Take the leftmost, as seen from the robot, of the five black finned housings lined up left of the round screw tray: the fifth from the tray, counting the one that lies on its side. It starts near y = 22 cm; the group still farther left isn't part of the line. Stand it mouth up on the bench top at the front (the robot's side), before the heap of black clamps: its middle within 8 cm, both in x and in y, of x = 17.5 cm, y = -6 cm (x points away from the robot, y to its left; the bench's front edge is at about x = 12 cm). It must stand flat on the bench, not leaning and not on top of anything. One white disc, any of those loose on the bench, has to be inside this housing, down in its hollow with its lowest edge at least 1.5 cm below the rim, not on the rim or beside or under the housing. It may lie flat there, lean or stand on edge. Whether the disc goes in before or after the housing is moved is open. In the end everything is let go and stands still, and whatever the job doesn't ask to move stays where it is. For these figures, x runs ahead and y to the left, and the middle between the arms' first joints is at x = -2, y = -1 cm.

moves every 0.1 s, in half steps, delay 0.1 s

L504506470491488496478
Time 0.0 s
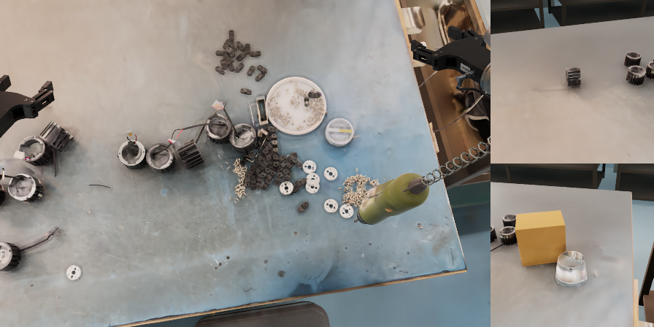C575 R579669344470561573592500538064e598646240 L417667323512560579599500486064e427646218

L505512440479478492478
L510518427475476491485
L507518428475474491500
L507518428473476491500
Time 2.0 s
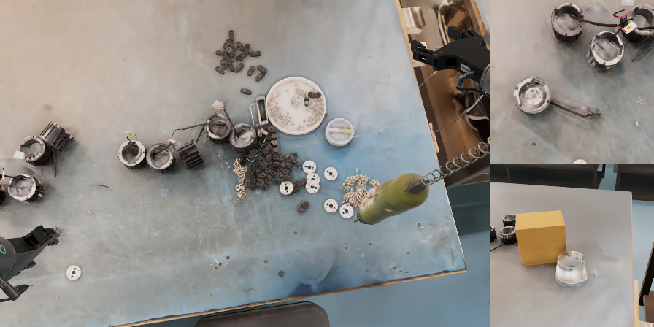C575 R579669344470561573592500538064e598646240 L424679257496599512570494571042e409632214

L500504480494494499500
L502504476493492497500e483480485
L503504474493492497500e477474481
L497502481494494499500
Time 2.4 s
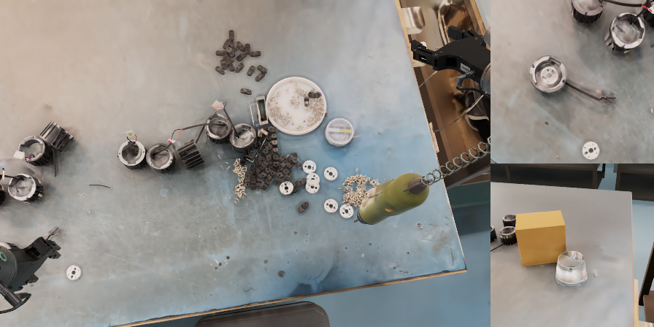C575 R579669344470561573592500538064e598646240 L425679252498600506565497576042e405628211

L499504484494494499500
L501504484494494497500e484476489
L501504482493494497500e479468484
L497502483494494499500
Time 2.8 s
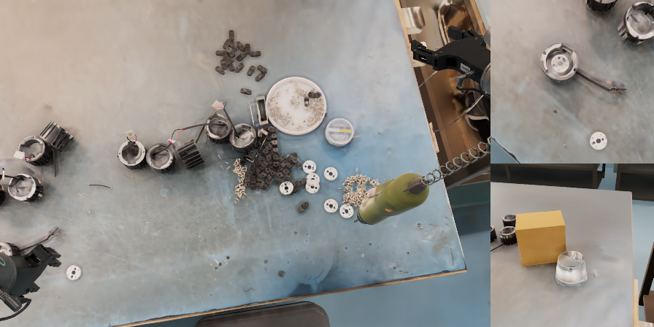C575 R579669344470561573592500538064e598646240 L425680249500600502562499578042e403625209

L498500489
L499500494e489482494
Le491482494
hold
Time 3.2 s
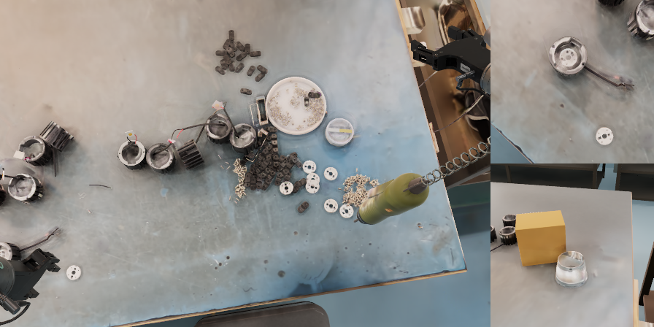C575 R579669344470561573592500538064e598646240 L425680248500600501561499579042e401622208

hold
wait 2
L499530504
L500560508
L501556506
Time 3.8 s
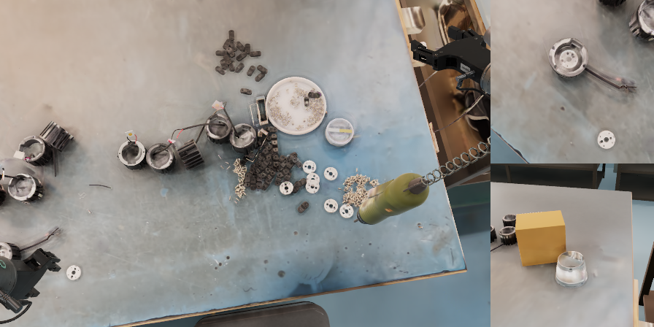C575 R579669344470561573592500538064e598646240 L425684248500600500561500579042e401622207

L501556506e503508486
L498566510e505512487
L497552507
L501546506
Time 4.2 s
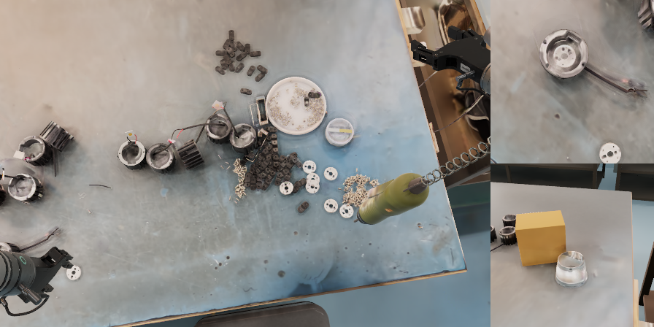C575 R579669344470561573592500538064e598646240 L425696250500600500561500579042e403626204

L501546506
L499542504
L500532502
L500526502
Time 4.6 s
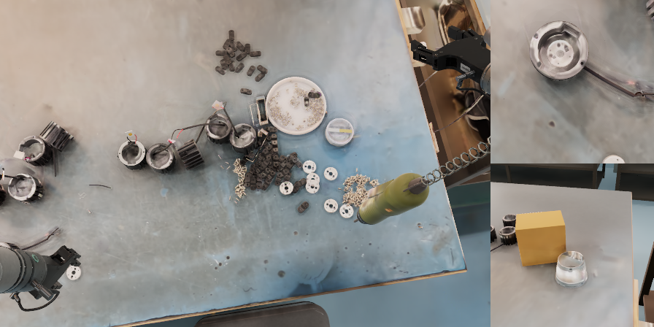C575 R579669344470561573592500538064e598646240 L425705251500600500561500579042e405630203

L500522502
L500518502
L500516500
L500514500
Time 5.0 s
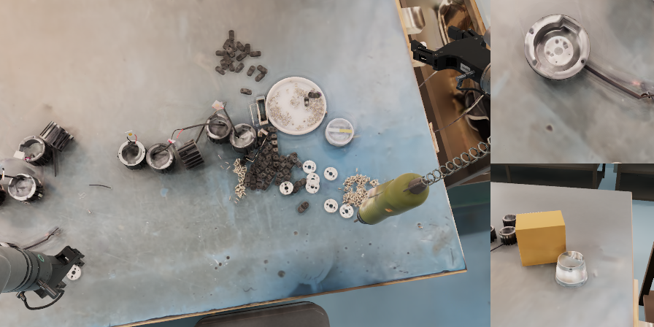C575 R579669344470561573592500538064e598646240 L425709251500600500561500579042e406632202

L500514500
L498516500
L498510500
hold
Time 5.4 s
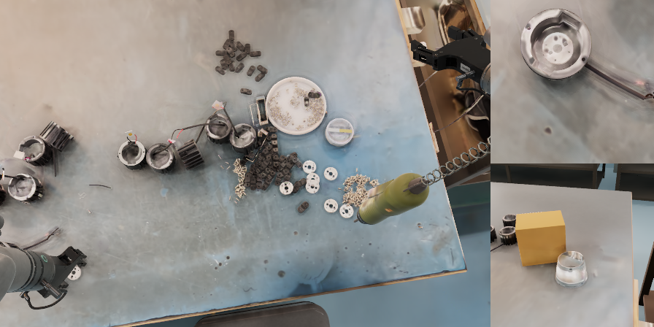C575 R579669344470561573592500538064e598646240 L425712251500600500561500579042e407633202

hold
hold
L500502502
L500504500
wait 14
L500502500
L500502500500500500492
L500502500500500500492
L502502502500500500488
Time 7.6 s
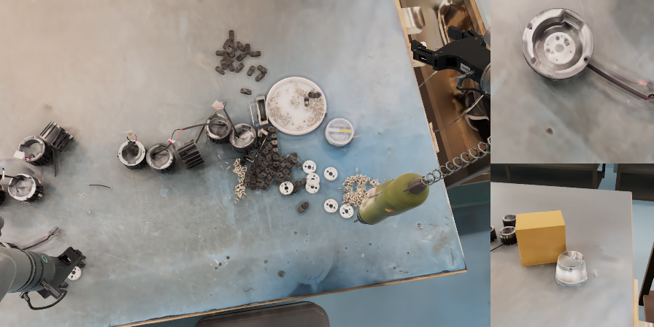C575 R579669344470561573592500538064e598646240 L424712251500600500561500579036e407633202

L502502502500500500492
L504502503500500500487
L504502503500500500491
L502502502500500498495
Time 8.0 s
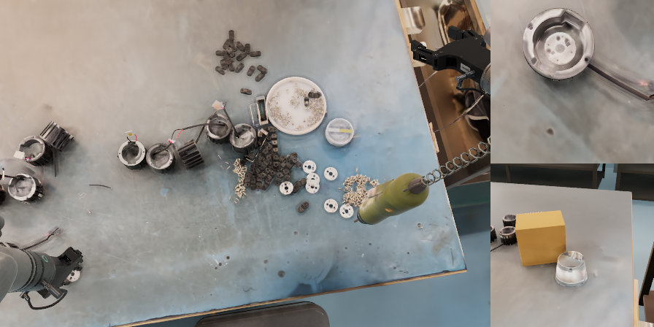C575 R579669344470561573592500538064e598646240 L425712251500600500561500579023e407633202

hold
hold
hold
hold
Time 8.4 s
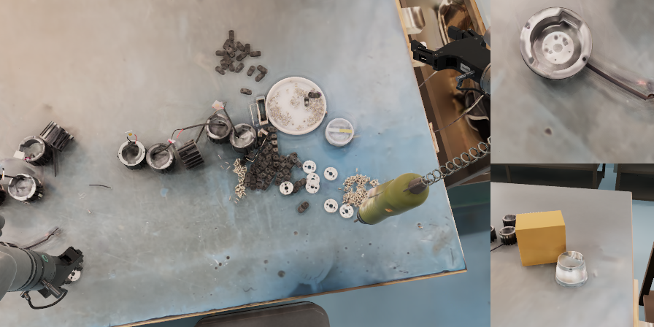C575 R579669344470561573592500538064e598646240 L425712251500600500561500579023e407633203

L515464519503496507500
L530428538508492512500
L539434554510496512500
L537458554506496509500
L541466552504498509500
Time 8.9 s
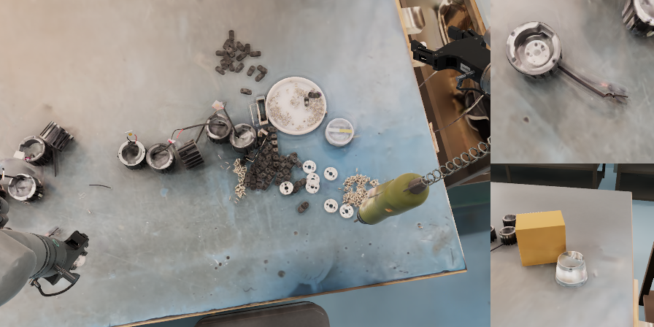C575 R579669344470561573592500538064e598646240 L431702258494600504556500583023e409632212

L528476538503498507500
L530476538503498507500
L533472543504494509500
L543466555506498509500
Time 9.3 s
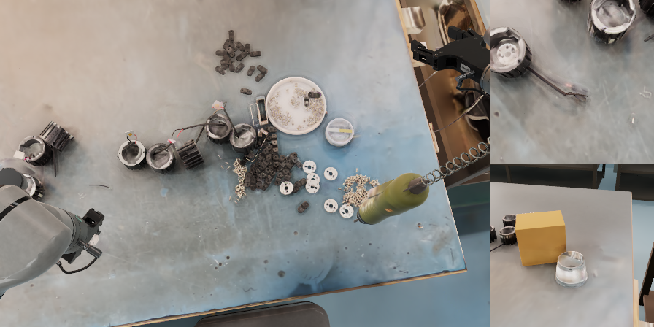C575 R579669344470561573592500538064e598646240 L437696267489599506553501585023e414631225

L528476536503498507500e519472552
L530476538505498507500e519466552
L530470546504496509500
L541464554506496509500
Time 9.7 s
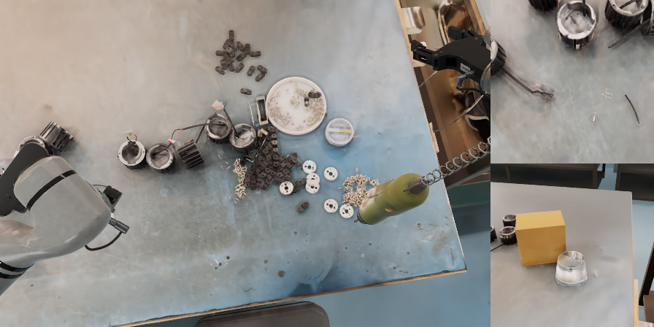C575 R579669344470561573592500538064e598646240 L445691277483598509550501587023e421626238

L528474536505498507500
L530476536505498507500e533464543
L532472545504494509500e543454551
L541464554506496509500
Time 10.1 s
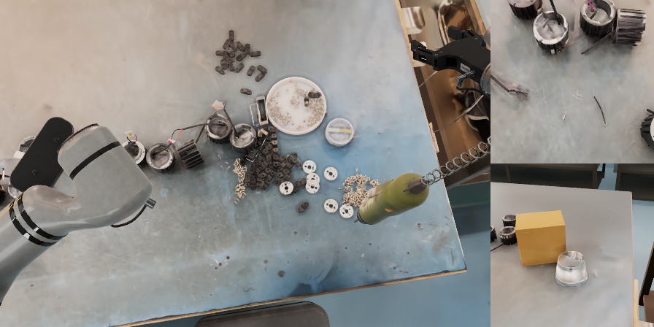C575 R579669344470561573592500538064e598646240 L451686284478597511547501588024e428622246

L530474536503498507500
L525478529503498507500
L521480528503496507500
L522482526503498505500e529466522
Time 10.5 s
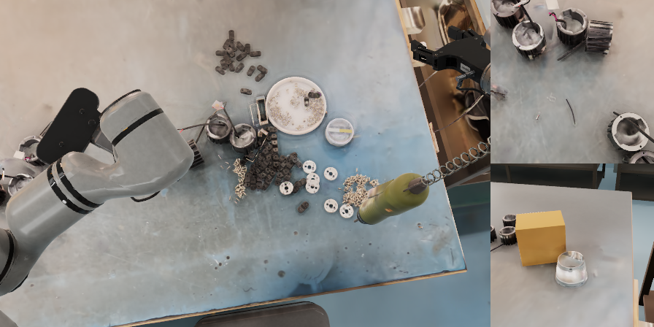C575 R579669344470561573592500538064e598646240 L458681292473595513544501590024e437615254

L516484521503498505500e519466516
L511484518
L510488514
L508492510502498502500
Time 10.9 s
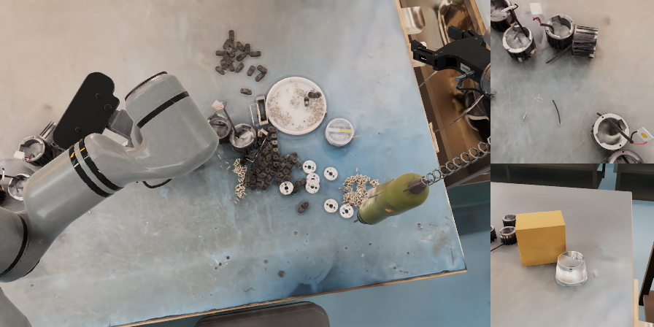C575 R579669344470561573592500538064e598646240 L460679296471595514543500590024e441611256

L508492510
L508492512
L508492512502500502500e513478508
L506492509e509480506
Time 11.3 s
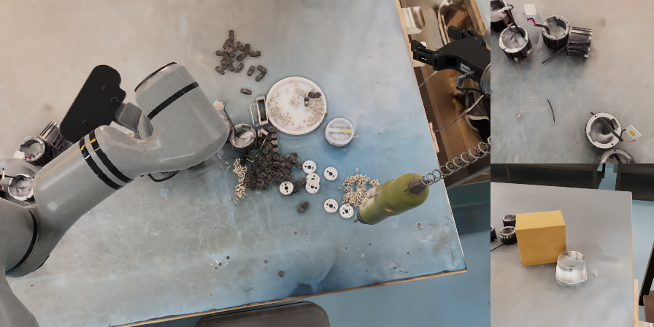C575 R579669344470561573592500538064e598646240 L463678298470594514543500590024e444609257

L501492504
L498496502
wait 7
L489528504
L480556508
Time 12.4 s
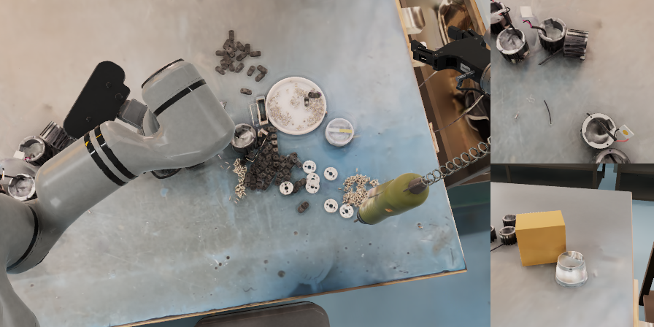C575 R579669344470561573592500538064e598646240 L462678299470594515543499590024e445608258

L483548505
L487548506
L482560509
L483550503
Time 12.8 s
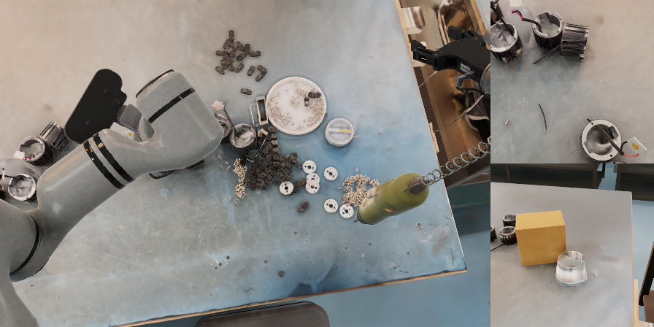C575 R579669344470561573592500538064e598646240 L459688301469594515543499590024e443612256

L487542504
L489542506
L487542504
L491534504
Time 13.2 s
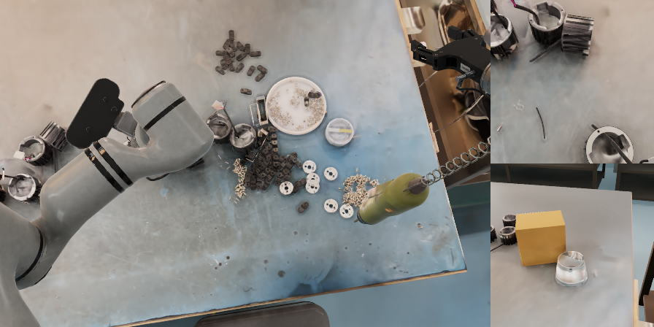C575 R579669344470561573592500538064e598646240 L456696302469594515543500590024e442616255

L489520504495500493500
L487510504493500484500
L482504507493496482500
L489504504496498491500
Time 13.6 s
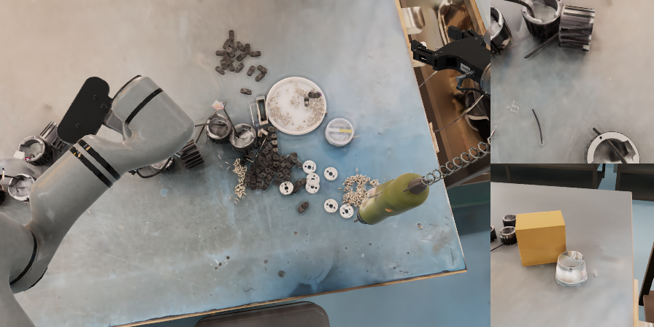C575 R579669344470561573592500538064e598646240 L453700303477597511543500590024e440617254

L493504503498498491500
L493504503494500487500
L485504505494498487500
L489504506496498487500
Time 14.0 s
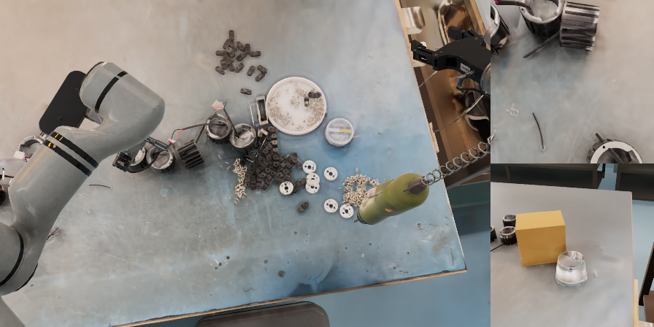C575 R579669344470561573592500538064e598646240 L451701304483598508543500590024e438616253

L495502503497498493500
hold
hold
L504502499
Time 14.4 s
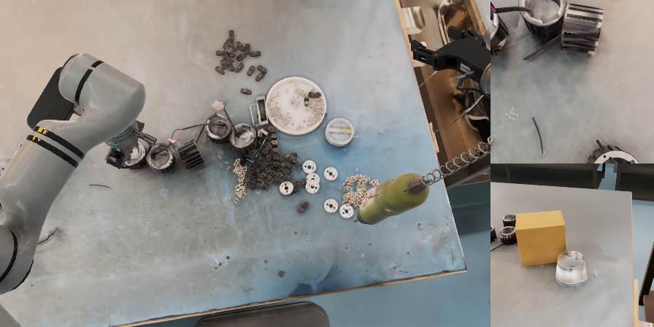C575 R579669344470561573592500538064e598646240 L450701305487599506542500591024e437616253

hold
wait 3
L500502500500500498540
L500502500500500498540
L498502502500500500530
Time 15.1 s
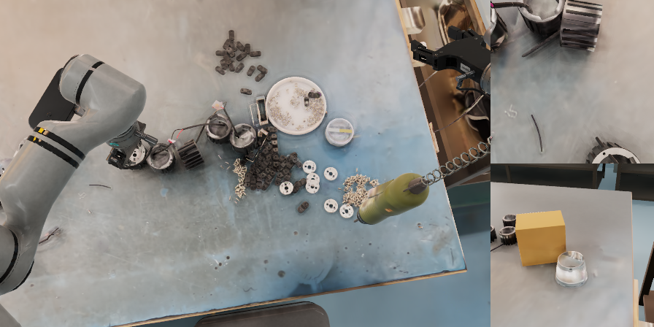C575 R579669344470561573592500538064e598646240 L450701304487599506542500591044e437616253

L498500502500500500511
hold
hold
hold
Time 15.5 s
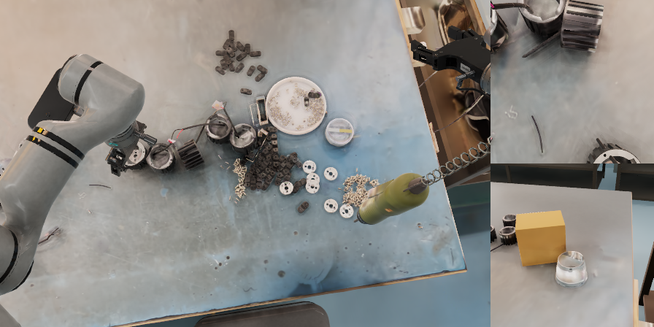C575 R579669344470561573592500538064e598646240 L450701304487599506542500591064e437616253

hold
L500508502
L500514502
L500516498
L498516498
L496518497
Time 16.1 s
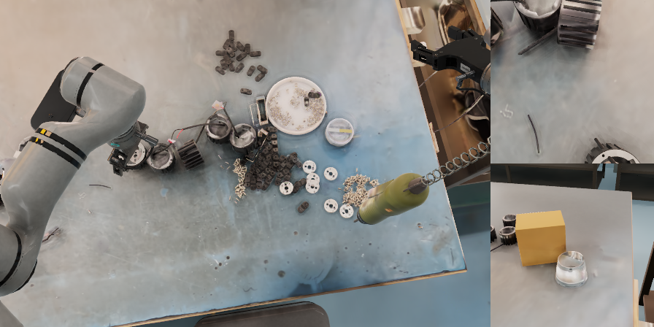C575 R579669344470561573592500538064e598646240 L451703305488599506542499591064e437617253

L496518497
L496512497500500502476
L496504499500500502476
L498502500500500502484
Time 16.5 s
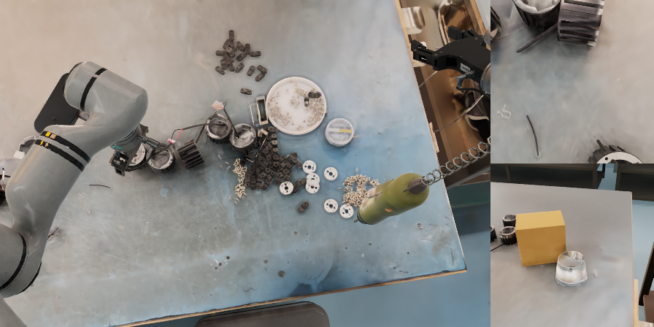C575 R579669344470561573592500538064e598646240 L450706305488599506542499591053e438618253

L498502498500500500491
L498502498500500500491
L498502498500500500491
L498502500
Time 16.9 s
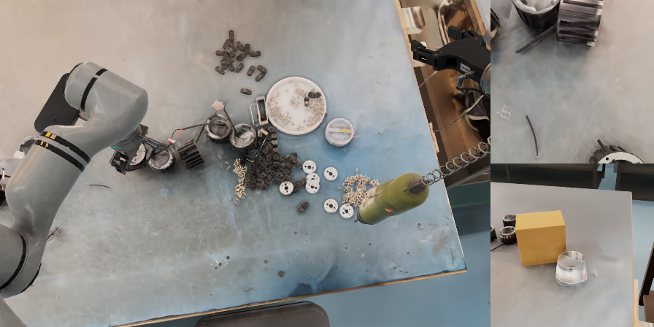C575 R579669344470561573592500538064e598646240 L450706305488599507543499590050e438618253

hold
hold
hold
L493476474
L485452448
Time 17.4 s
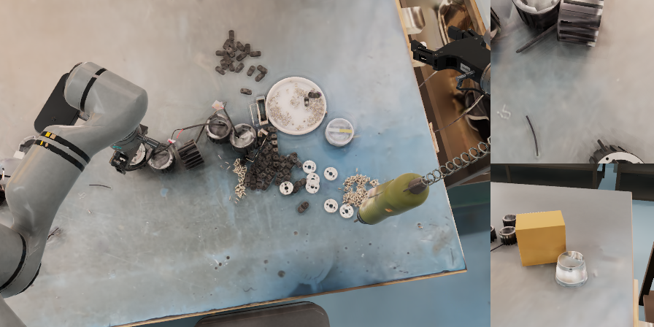C575 R579669344470561573592500538064e598646240 L451705304488599507542499591050e437618252

L486464432
L499488431
L509500430
L526500446500504502490
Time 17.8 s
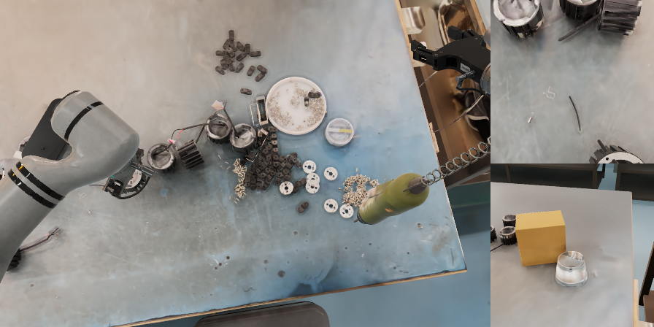C575 R579669344470561573592500538064e598646240 L451700291488599507542499591050e427619247

L547500458500510502490
L562500465500512500490
L565500469500512500490
L568498474500512500490
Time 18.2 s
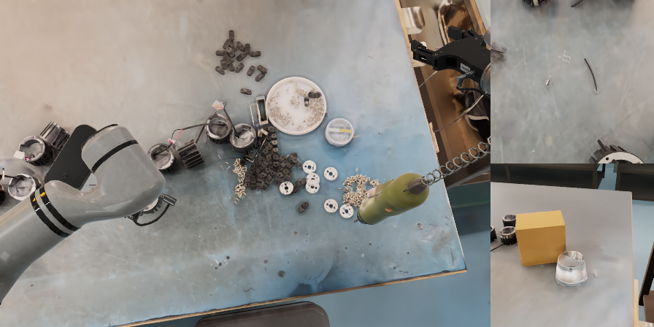C575 R579669344470561573592500538064e598646240 L460700282488599507546500589050e428622246

L570498476500512500490e547522511
L570498476500512500490e549524509
L572498475500510498490
L572498475500510498490
